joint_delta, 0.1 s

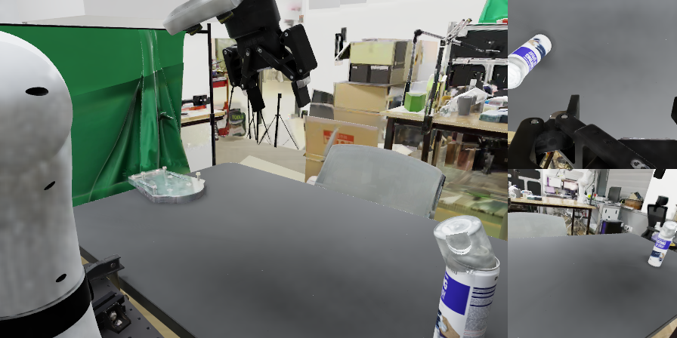R joints -4 -50 5 -164 -8 130 2, 353 -29 343, 26 -20 -94, 0 98 -20, 88. Camera -55 -416 436, 64 70 -31, 74 -67 0

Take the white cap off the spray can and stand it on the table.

R454551484505453551475500
